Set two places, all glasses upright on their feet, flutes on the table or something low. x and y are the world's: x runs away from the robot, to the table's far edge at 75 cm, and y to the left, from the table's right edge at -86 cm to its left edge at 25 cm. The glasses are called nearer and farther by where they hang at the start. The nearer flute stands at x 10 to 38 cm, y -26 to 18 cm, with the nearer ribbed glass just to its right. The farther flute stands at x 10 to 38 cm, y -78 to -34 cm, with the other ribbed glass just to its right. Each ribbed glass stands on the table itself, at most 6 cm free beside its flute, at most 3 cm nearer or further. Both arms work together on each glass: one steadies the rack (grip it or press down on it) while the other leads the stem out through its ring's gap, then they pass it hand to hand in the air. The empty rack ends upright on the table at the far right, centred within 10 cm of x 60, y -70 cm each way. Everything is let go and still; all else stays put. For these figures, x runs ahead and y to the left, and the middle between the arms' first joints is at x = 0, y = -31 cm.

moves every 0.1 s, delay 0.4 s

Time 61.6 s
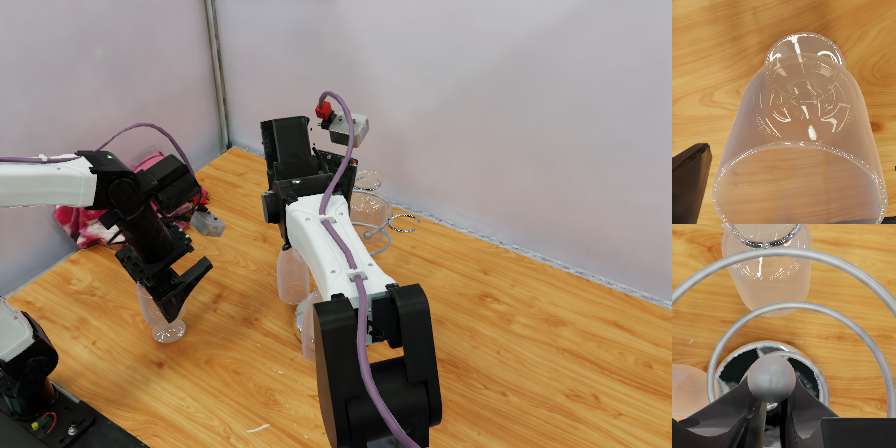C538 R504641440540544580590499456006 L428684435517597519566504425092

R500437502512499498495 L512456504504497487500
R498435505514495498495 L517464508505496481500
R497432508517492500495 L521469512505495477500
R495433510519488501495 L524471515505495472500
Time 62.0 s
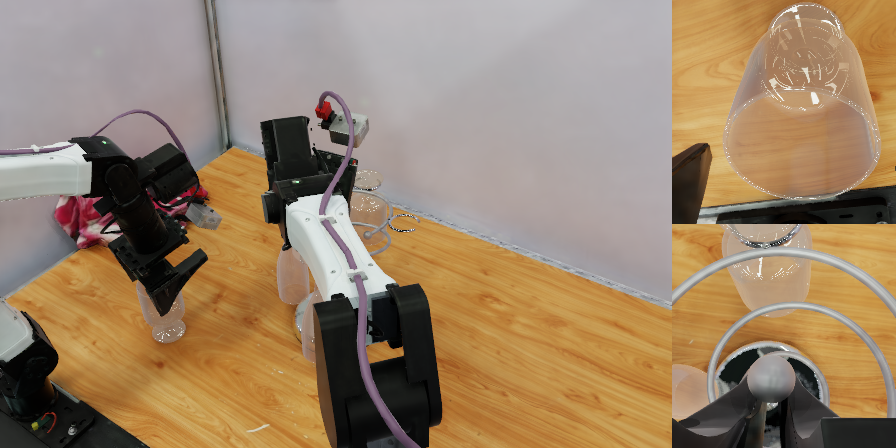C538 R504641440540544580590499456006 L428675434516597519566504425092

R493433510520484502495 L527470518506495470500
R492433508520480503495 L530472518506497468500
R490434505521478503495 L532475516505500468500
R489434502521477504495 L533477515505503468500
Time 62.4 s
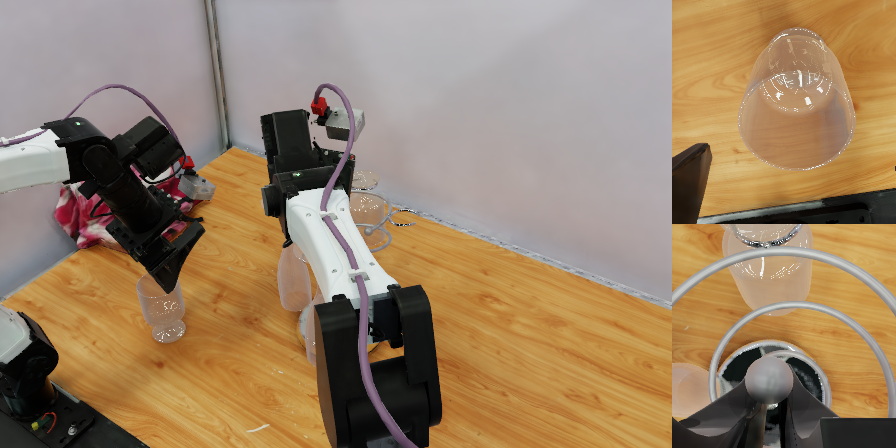C538 R504640440536547581593495462006 L431667437531591527570497428092

R487433501521476503495 L535475516506505468500
R486433501521475503495 L535474516507507468500
R484433502521475503495 L535473516508509468500
R484433502521475504495 L533473515509511469500
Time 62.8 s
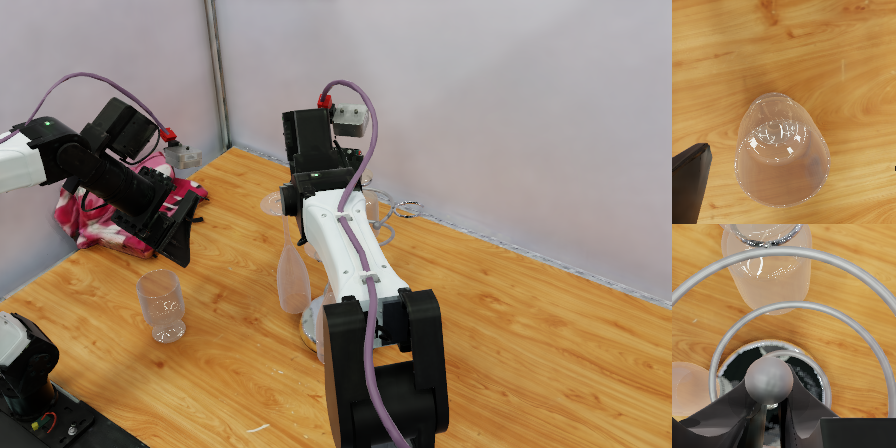C538 R505640441522548585597496477005 L438661442553578534570483431092

R483433501521475504495 L531472513510512470500
R482433501521474504495 L528471511511513472500
R480433499522474504495 L526471510513514474500
R479433498521473504495 L524471509514514475500
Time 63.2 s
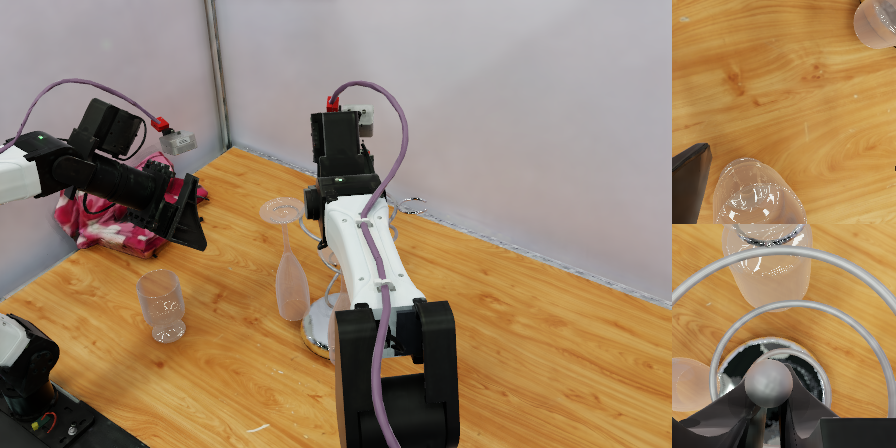C538 R505640440506549587600497495006 L445658447571561535562469428092

R478434497521473504495 L522472508514514477500
R477434497521472505495 L520475507514514479500
R477435497520471505495 L518476507515514481500
R477435497520471505495 L516477506516514482500
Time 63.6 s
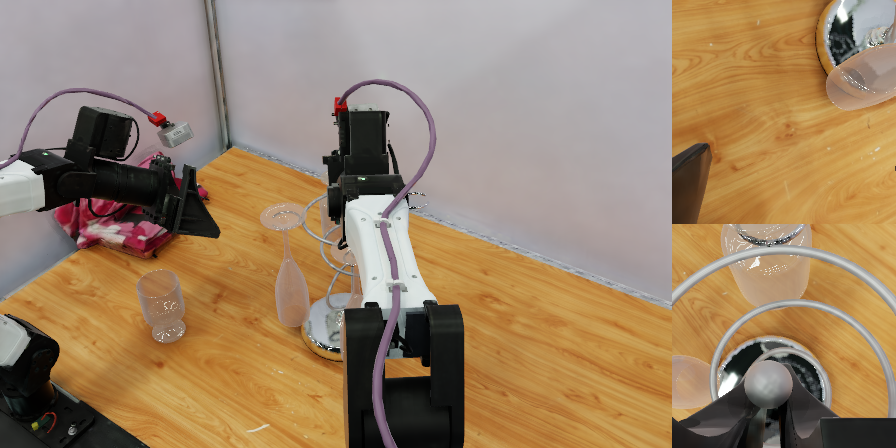C538 R506640440490550586599499513006 L451654450585541533549463421092

R477435499520471505495 L514477506517514483500
R477436501519473506495 L513476505518513485500
R478436504519475506495 L511477504518513486500
R479436505519477506495 L510477503519512486500
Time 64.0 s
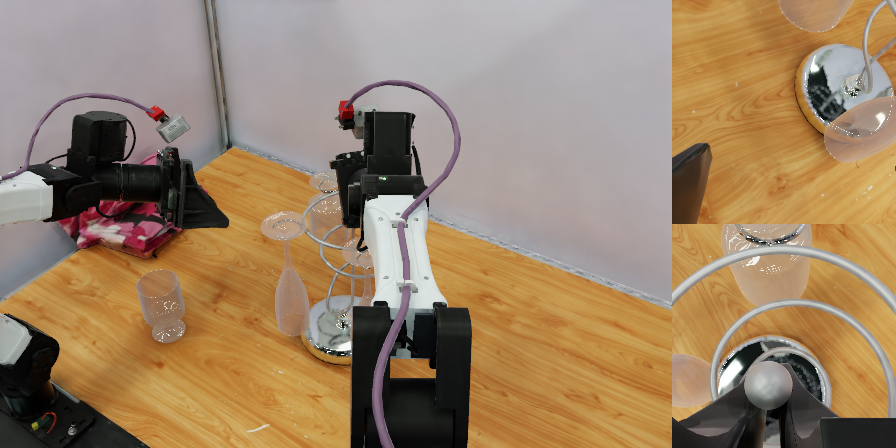C538 R506640439473549583595500531006 L456650453593523528535465413092

R479436505520479506495 L508480503519512487500
R480437506520482506495 L507482502520511488500
R480439507520485505495 L506482502520510489500
R480444508519487505495 L505484501519509490500
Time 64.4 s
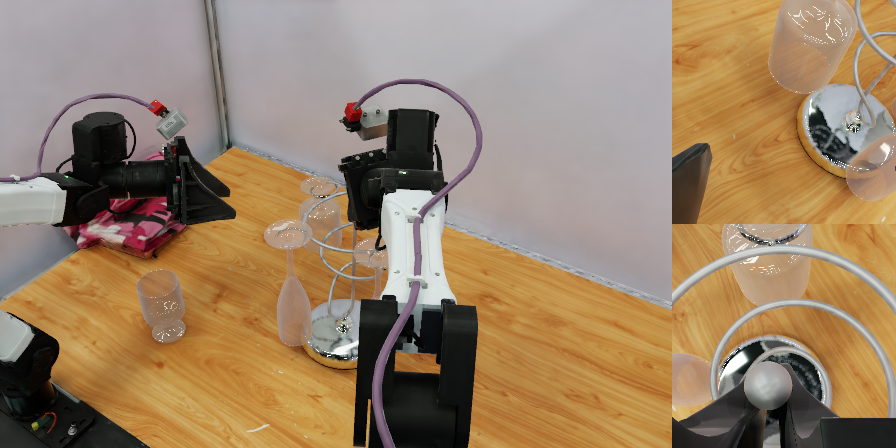C538 R506640438460550577589502545006 L460646455597508521522474406092

R481450508518489504495 L504488500517508491500
R481456508517490504495 L502493500514507494500
R482461509516490504495 L500497500511505496500
R482466509515491504495 L499499500507504497500
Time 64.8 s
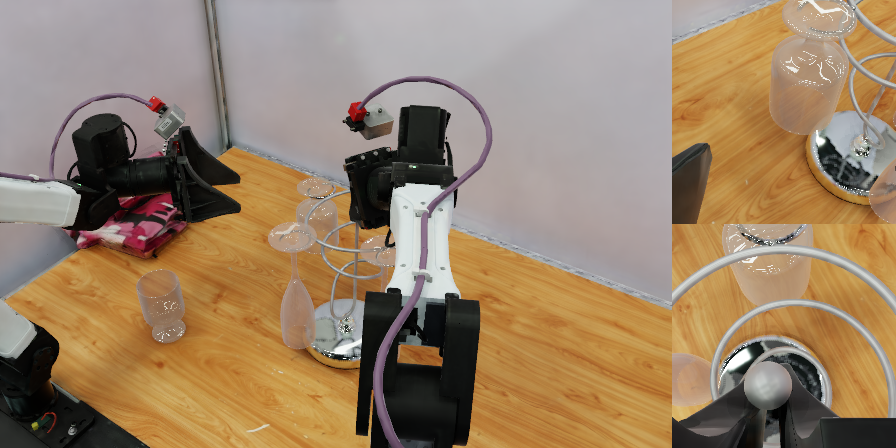C538 R506640438455549574586502551006 L462642457599495514513488402092

R481470509515491504495 L498501501505503498500
R482474508514491504495 L498503501503502500500
R483479507512492504495 L497504501
R484482505509493504495 L497504500
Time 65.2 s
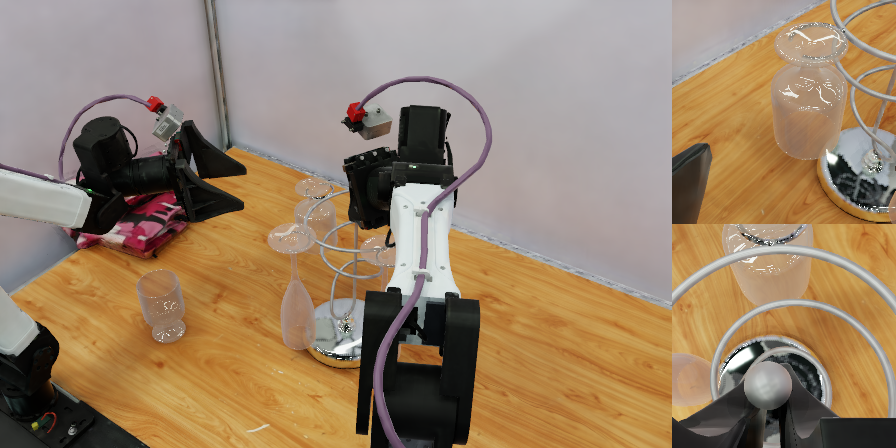C538 R506640438454549574585502552006 L464641457599489508508497400092

R485484503507494503495 L497504501
R486487502505494503496 L497504501
R486490501504494503495 L498503501
R486493501503495503495 L499503500
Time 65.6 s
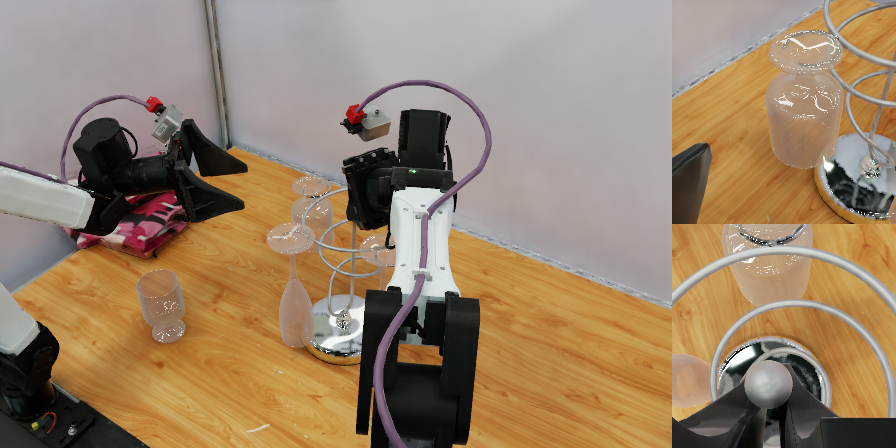C538 R505641439452546575584501554005 L464641457599488507507499400092

R486495500502495503495 L500503500
R486497500502495503495 L500502500
R486499500501495503495
R486499500501495503495
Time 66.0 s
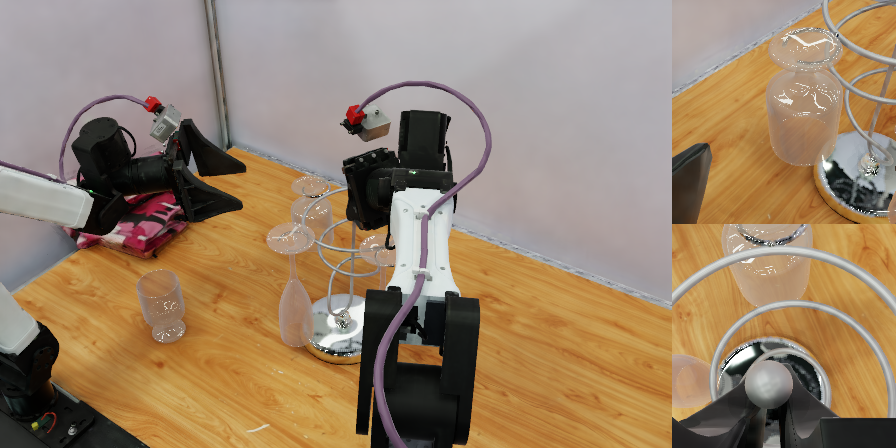C538 R505641439452546575584501554006 L463641457599488506506499400092

R486500500501495503495
R486500500501495503495
R486500500501495503495
R486500499501495502495
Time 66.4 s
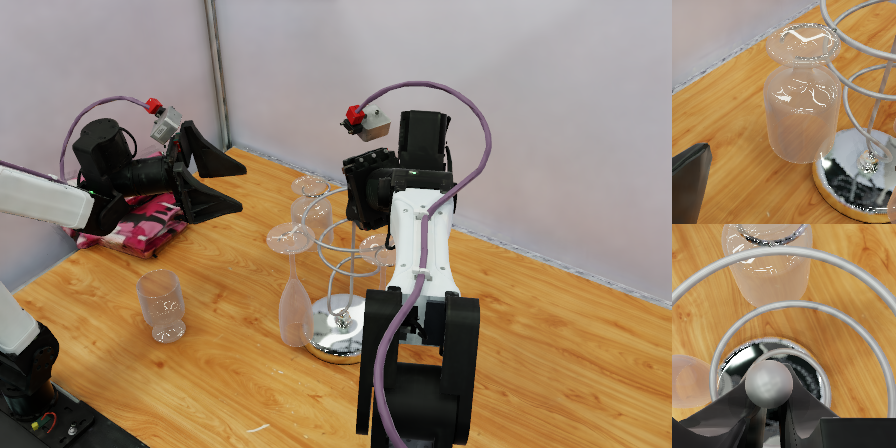C538 R505641439452546575584501554006 L463642457599489506506499400092

R486500499501495502495
R487500499500495502495
R488500499500496502495
R489500498500496502495
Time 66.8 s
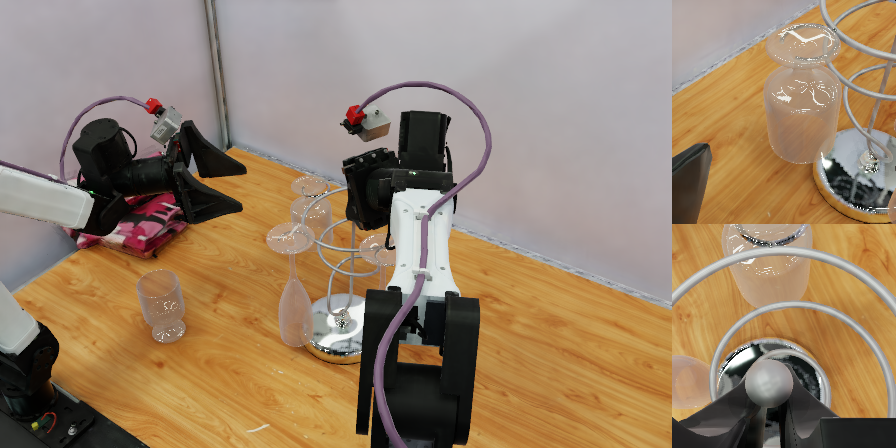C538 R505641440451545575584500554006 L463642457599489506506499400092

R490500498500497502495
R491500498499497502495
R493500498
R495500498
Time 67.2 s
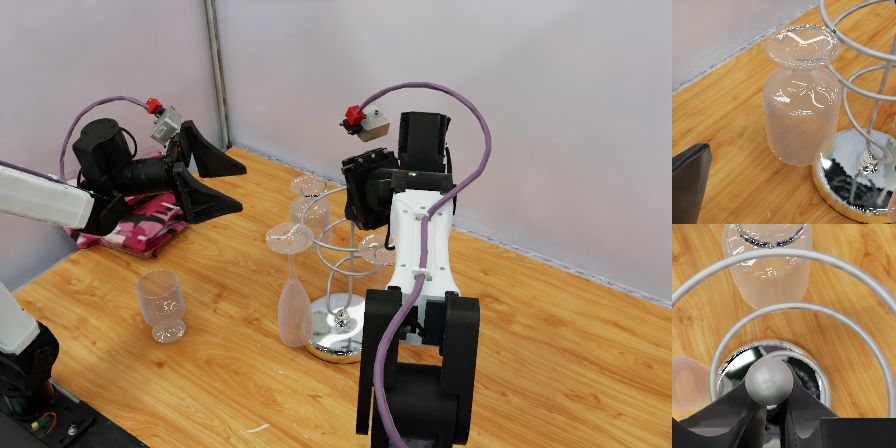C538 R505641440450544575583500555006 L463642457599489506506499400092

R496500498
R498500498
hold
hold
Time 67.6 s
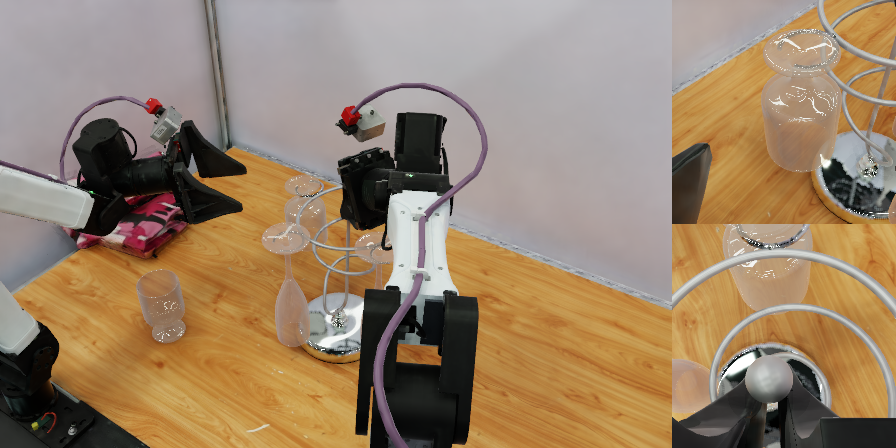C538 R503641440449543574582500557006 L463642457599489506506499400092

hold
hold
L503503500501502500500
L507506500503503499500
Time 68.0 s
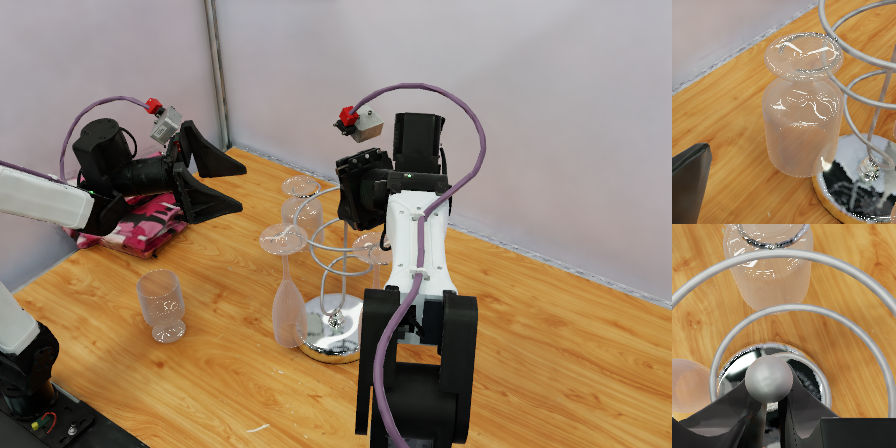C538 R502641440448543574582501558006 L463642457599489506506499400092

L515516501503506501500
L523526501502508502500
L531530500501510504500
L538527498502512503500
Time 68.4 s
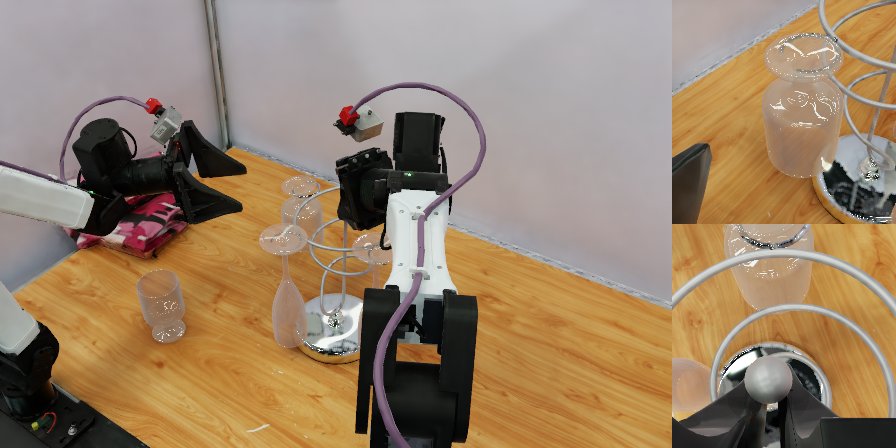C538 R502641440448544573582501558006 L463642457599488505506500400092

L543517499503512503500
L545513500504512502500
L545507499503512502500
L543505498502511502500
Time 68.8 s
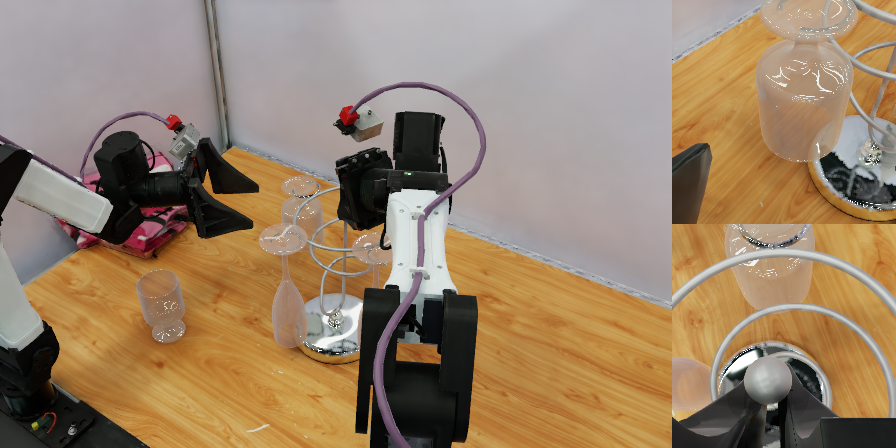C538 R502641440448544573582501558006 L470655458600494499499495400092

L535501498501509502500
L528498497502507501500
L518497498501505501500
L513497498501504500500
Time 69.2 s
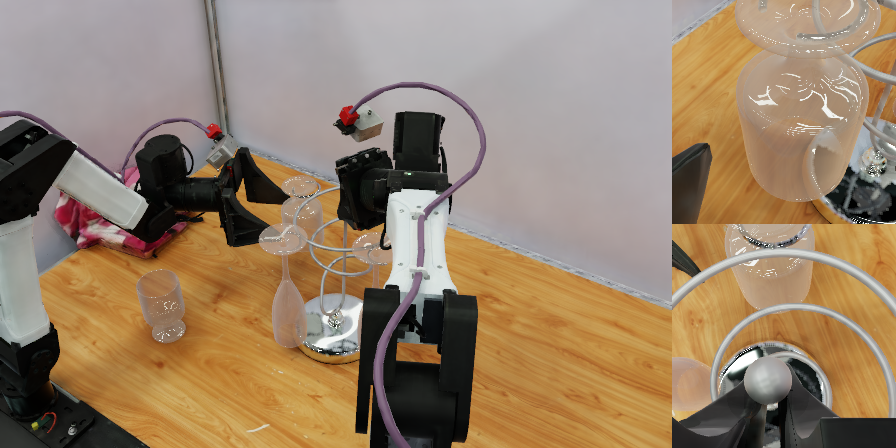C538 R502641440448544573582501558006 L482659458599497488488497401092

L509498498501503500500
L508499497501503500500
L508498497501503500500
L508497497501503500500
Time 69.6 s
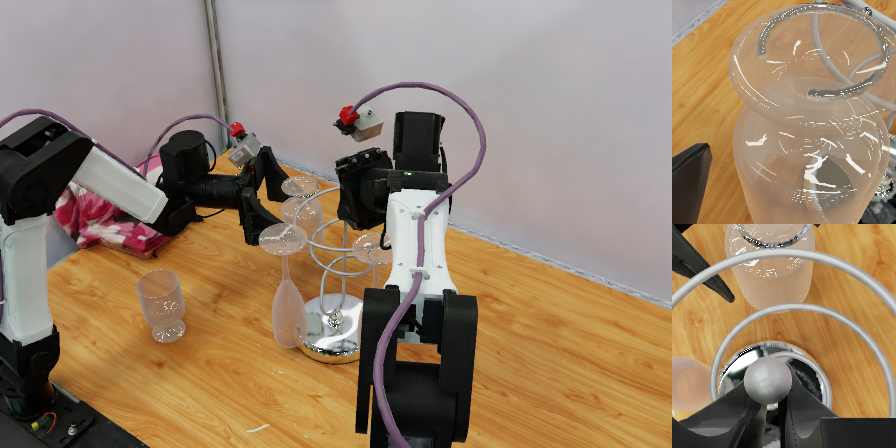C538 R502641440448544573582501558006 L488659458599497484484498401092

L507498497
L504499498
hold
hold
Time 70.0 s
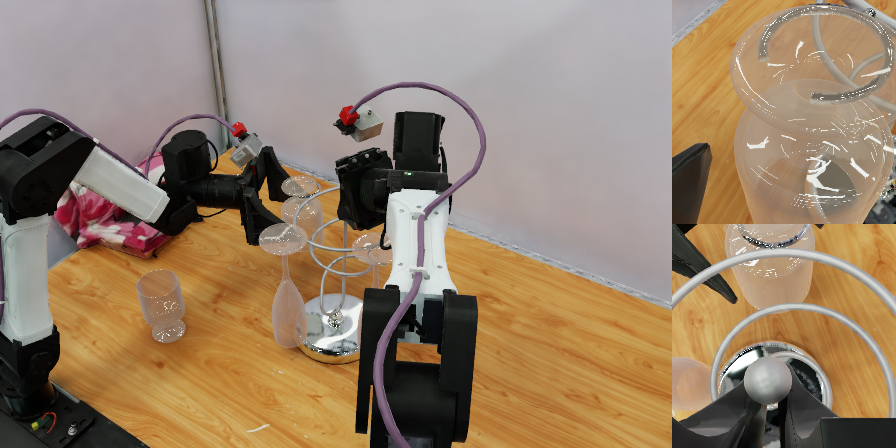C538 R502641440448544573582501558006 L489659458599497483483499401092

hold
hold
hold
L500499501500500500460
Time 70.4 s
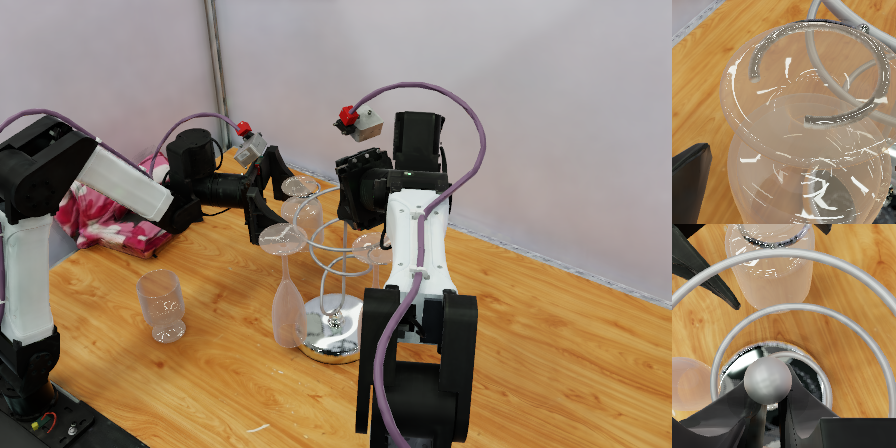C538 R502641440448544573582501558006 L490659458598498481481499402092

L500499501500500500460
L500499501500500500470
L500500501500500500484
L499500501500500500484
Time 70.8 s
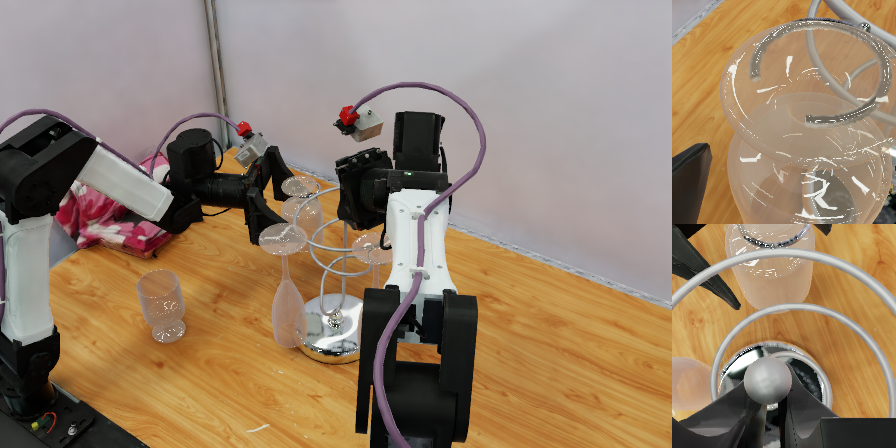C538 R502641440448544573582501558006 L490658458598498481481499402082

L500500501500500500484
L500499501
L500498501499499501490
L501496502
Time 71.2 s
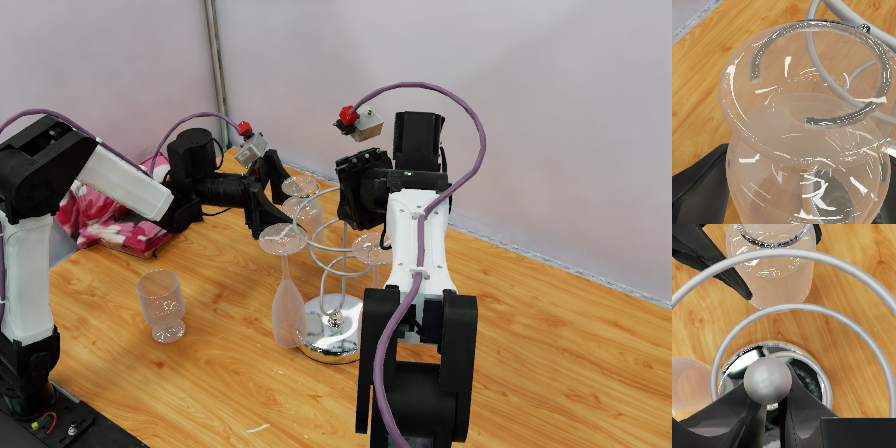C538 R502641440448544573582501558006 L490658458598498481481499402068

L502493503
L502491503
L502489503500499500490
L499488504
L497487506502500498490
L494487509502500497490
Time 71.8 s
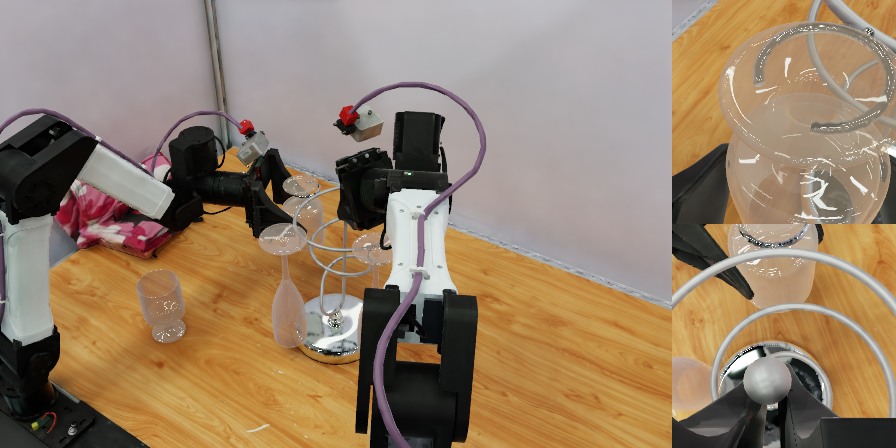C538 R502641440448544573582501558006 L490658458598499481481497402068

L491487511503501497490
L487487516503501497490
L484489520502501498490
L481490526497498499490
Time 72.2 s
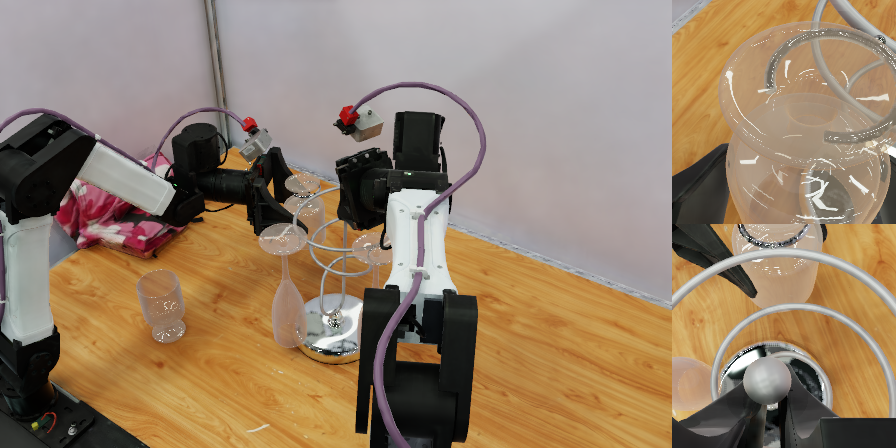C538 R502641440448544573582502558006 L491658458598500480480495402068

L480492531492496501490
L480488543481490503490
L480483553472484504490
L485471554464479503490
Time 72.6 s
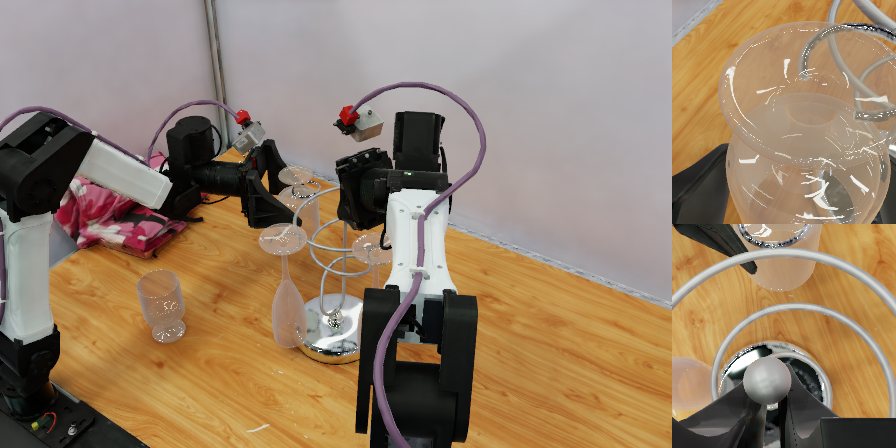C538 R502641440448544573582502558006 L487656464598499480480497402068

L489463551459475501490
R500500499500500500514 L498453537456474499490
R500500499500500500510 L504445525455475496490
R501498494499499499522 L511434508456478493490
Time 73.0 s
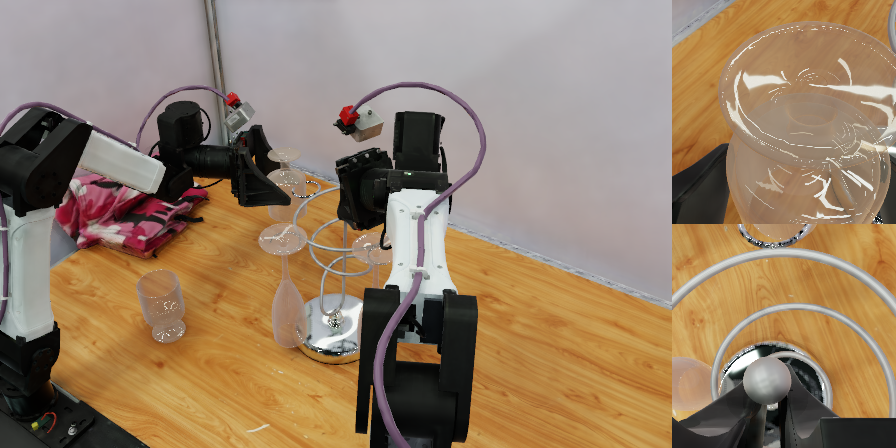C538 R502641440448544573582502558006 L481653478600500491492477403068

R506494493501498496512 L515419495460481490490
R512484488502499495509 L524407478464487487490
R519471487505501494500 L528403468467491485490
R529452488514510493508 L533411462468495485490
